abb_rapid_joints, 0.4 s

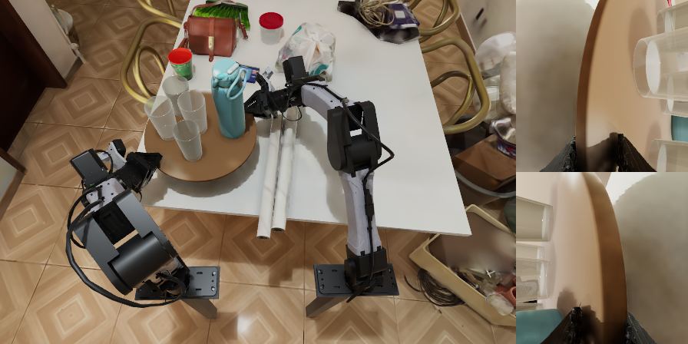R joints 15 135 109 -31 -63 17, 476 58 127, 0 93 -38, 31 -36 -88, 26. L joints 40 76 34 -9 55 -24, 306 301 122, 79 -42 -45, 22 -49 84, 25. Camera -159 36 842, 50 -2 -86, -2 -100 1
T_ROB_R: MoveAbsJ [15.2,135.1,108.6,-30.9,-63.4,17.3], vmax, fine, tool0;
T_ROB_R: g_MoveTo 25.7;
T_ROB_L: MoveAbsJ [39.8,76.2,33.5,-9.5,55.2,-24.1], vmax, fine, tool0;
T_ROB_L: g_MoveTo 24.8;

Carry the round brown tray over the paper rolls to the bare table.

T_ROB_R: MoveAbsJ [20.0,149.2,127.1,-39.5,-58.6,14.9], vmax, fine, tool0;
T_ROB_R: g_MoveTo 0.0;
T_ROB_L: MoveAbsJ [46.5,87.1,34.8,-8.2,58.2,-22.5], vmax, fine, tool0;
T_ROB_L: g_MoveTo 0.0;
